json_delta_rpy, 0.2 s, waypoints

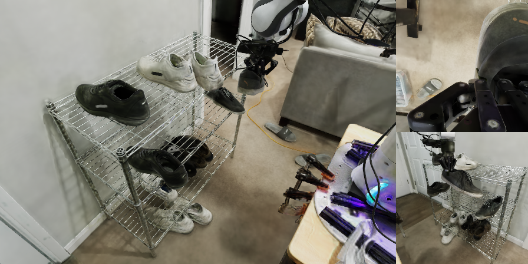R 502 -122 166, -9 -6 -99, 98 17 -10, 9. Camera 178 677 634, 46 -58 -68, -78 -63 1

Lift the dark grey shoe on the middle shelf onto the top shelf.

{"arm": {"position": {"x": 60.1, "y": -43.7, "z": 68.4}, "rotation": {"roll": -13.7, "pitch": 3.8, "yaw": -24.5}, "grip": 0.00}}
